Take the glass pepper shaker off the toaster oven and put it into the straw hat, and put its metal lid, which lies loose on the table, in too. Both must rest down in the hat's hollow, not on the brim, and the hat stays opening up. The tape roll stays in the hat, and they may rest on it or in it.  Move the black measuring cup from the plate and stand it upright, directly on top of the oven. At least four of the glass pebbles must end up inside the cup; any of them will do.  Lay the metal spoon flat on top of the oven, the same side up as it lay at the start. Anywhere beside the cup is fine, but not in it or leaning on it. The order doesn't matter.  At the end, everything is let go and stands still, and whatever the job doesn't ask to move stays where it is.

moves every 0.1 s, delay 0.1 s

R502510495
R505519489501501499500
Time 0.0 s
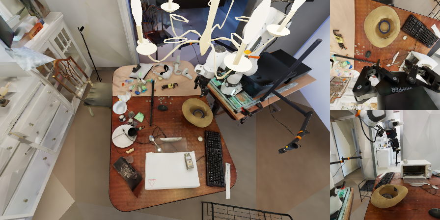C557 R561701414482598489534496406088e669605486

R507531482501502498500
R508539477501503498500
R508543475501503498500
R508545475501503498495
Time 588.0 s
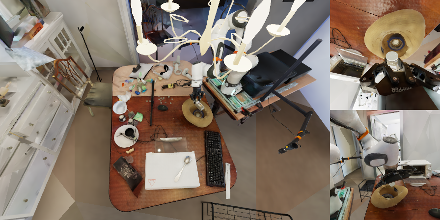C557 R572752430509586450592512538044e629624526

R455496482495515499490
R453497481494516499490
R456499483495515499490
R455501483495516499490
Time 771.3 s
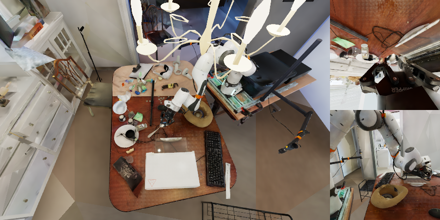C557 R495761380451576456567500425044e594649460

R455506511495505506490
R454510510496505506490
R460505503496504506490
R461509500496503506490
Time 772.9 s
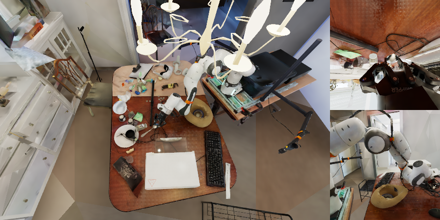C557 R479784387448574458562499422044e584673463

R481490492498501504490
R482488492498501504490
R483486492498501504490
R483485493499500504490
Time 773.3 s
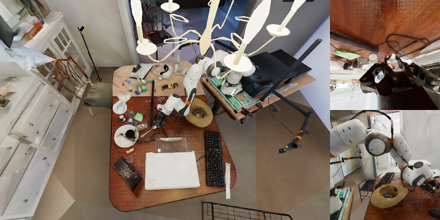C557 R479785387448574457562499422044e584675462

R484485493499500504490
R486488494499500504490
R491492496
R495497497
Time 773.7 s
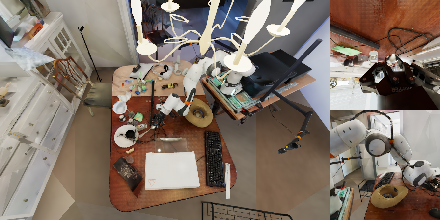C557 R475782386446572457562500422044e584676462

hold
hold
hold
hold
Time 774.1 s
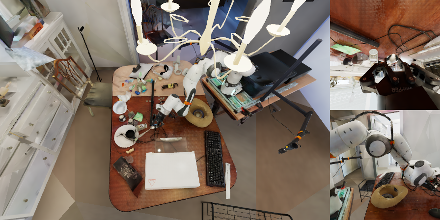C557 R474781385445571456562500422044e584677462

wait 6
R500503502
R499507502
R498510502
R497513501
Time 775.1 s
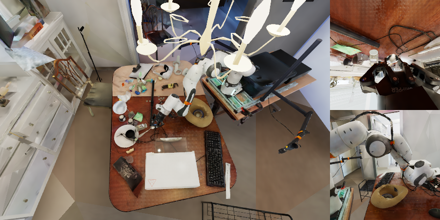C557 R474782385445572457562500422044e584677462

R496514500
R495515500
R495511499
R495510498
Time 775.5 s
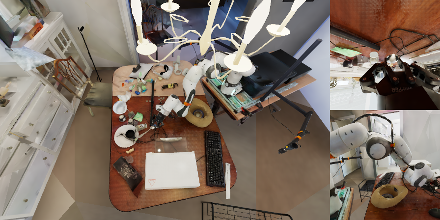C557 R474785386445572457562501422044e584680462

R495509498
R496509497
R496509496
R497509495
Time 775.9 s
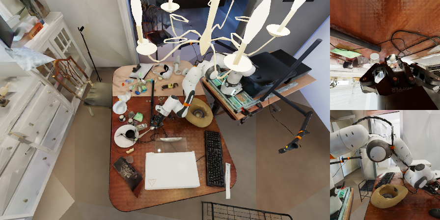C557 R473787386445571457562501422044e584683462

R497509495
R498507495
R499505496
R499504496
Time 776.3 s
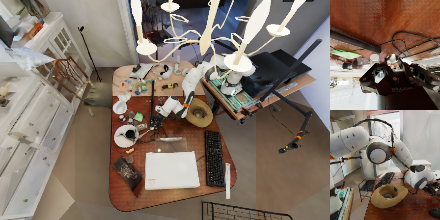C557 R472789386444571457562501422044e584685461

R499503496
R499502496
R500502497
R500502499
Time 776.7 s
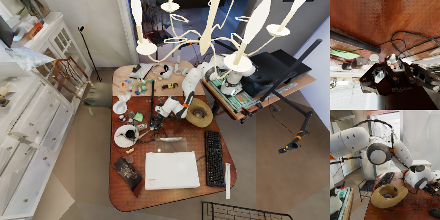C557 R472789385445571457562501422044e584686461

hold
hold
hold
hold
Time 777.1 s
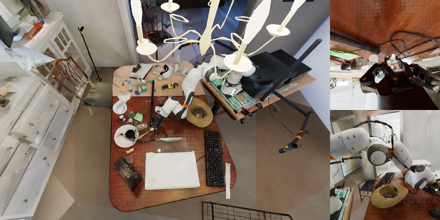C557 R472790385445571457562500422044e584686461

hold
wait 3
R500501499
R498502498
R496501497
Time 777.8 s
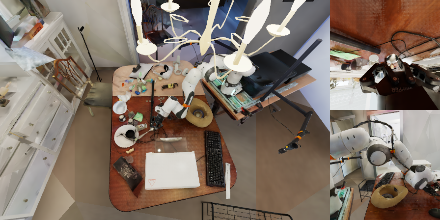C557 R472790385445571457562500422044e584687461

R495501496
R493501495
R493501494
R493501494
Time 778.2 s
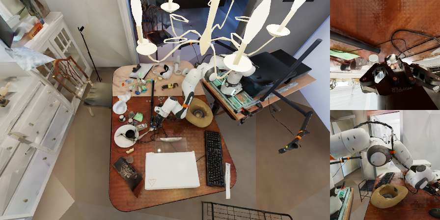C557 R471790384446572457562500422044e584688461

R493501493
R492501493
R492501492
R492501492
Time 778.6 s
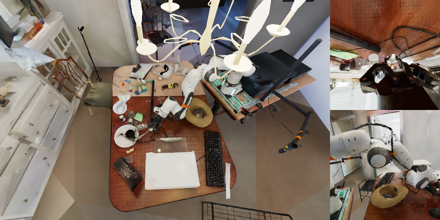C557 R470790383446572456562500422044e584690461

R493501492
R495501493
R496501494
R498501495
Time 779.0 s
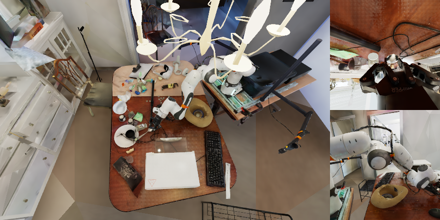C557 R468790382446572456562500422044e584692460

R498501496
R499501496
R499501496
R500501497
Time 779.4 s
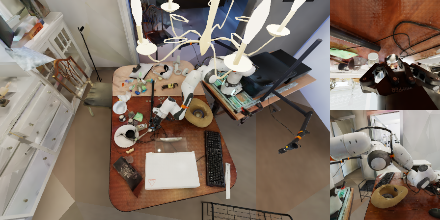C557 R468790382445572456562500422044e584693460

R500500498
hold
hold
R499500502
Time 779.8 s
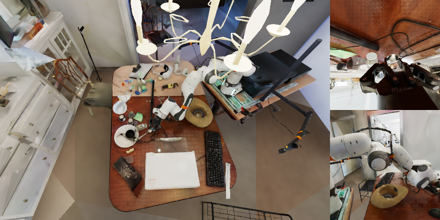C557 R468790381445571456562500422044e585693459

R499500502
hold
hold
hold
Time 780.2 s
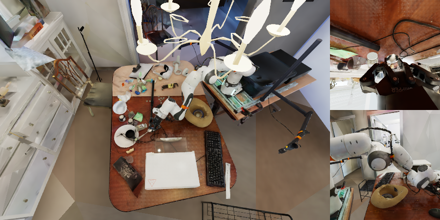C557 R467790381445571456562500422044e585693459

hold
R498500498
R496500497
R494500496
R493501495
R493501494
R493501493
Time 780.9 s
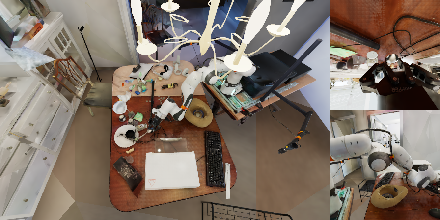C557 R466790380445572457563501422044e585695458

R492501493
R492501493
R491501494
R491501494
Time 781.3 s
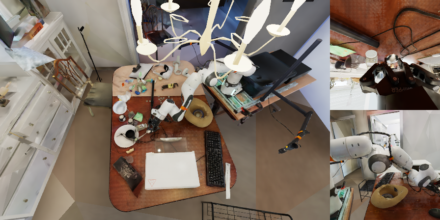C557 R465790378445572457562501422044e586698457

R491502494
R491502494
R493502496
R495501498
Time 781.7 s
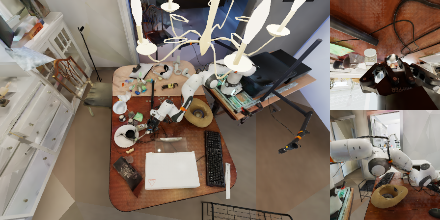C557 R463790377445572457562501422044e587702455

R496501500
R497501501
R498501501
hold
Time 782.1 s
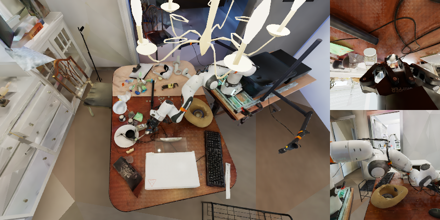C557 R462790376445572457562501422044e588705455

hold
hold
hold
hold
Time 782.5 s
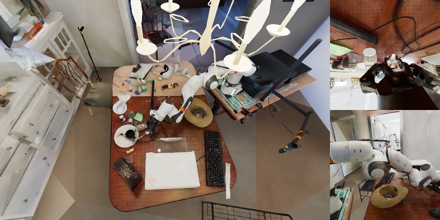C557 R462790376445571457562500422044e589706455

hold
hold
hold
hold
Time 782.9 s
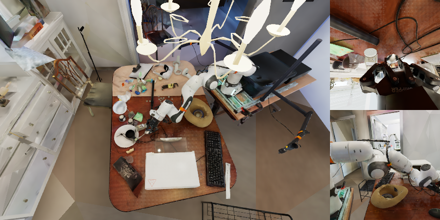C557 R461790377445571457562500422044e589706455

R501500500499499501490
hold
R500500502498500502490
R500499503498500503490
R500498502498500503490
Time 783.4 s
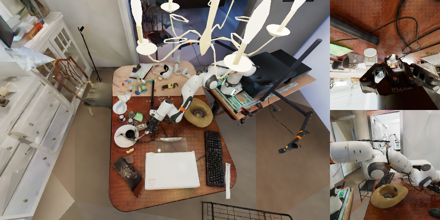C557 R461790377445571456562500422044e588706455

R501497500498500503490
R501497499498500503490
R501496499498500503490
R502497499498499503490
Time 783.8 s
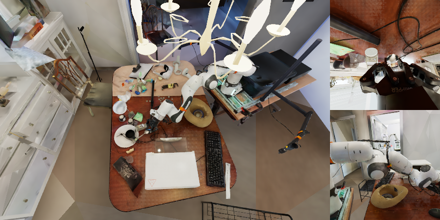C557 R461790377443569455562500422044e588706456

R502497499497499503490
R502496500497499504490
R501496500498500504490
R502495500498500504490
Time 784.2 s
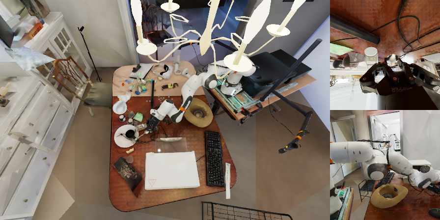C557 R461789377442567453562499422044e588706456

R502494500499500503490
R502493501499499503490
R502492501499499503490
R501491502499499503490
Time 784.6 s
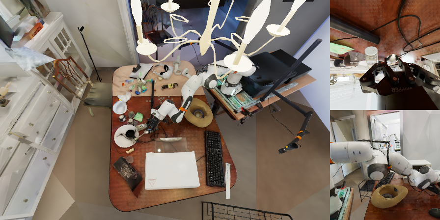C557 R461789377440565453562499421044e588706457

R502491502499499503490
R501490503499498503490
R501490503500498503490
R501489504500498503490
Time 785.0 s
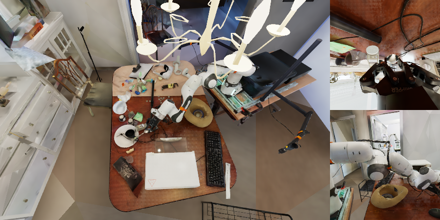C557 R460788378439563452562500421044e588706458

R501489504500497503490
R501488503500497502490
R500487504501497502490e493482507
R500486504502498502490
